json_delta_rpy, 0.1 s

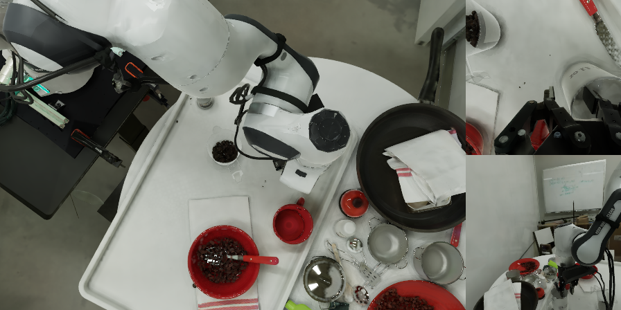R 584 126 82, -2 1 -100, 57 82 0, 44. Camera 561 -108 1120, -10 15 -98, 82 57 0

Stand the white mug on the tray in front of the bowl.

{"arm": {"grip": 0.48}}
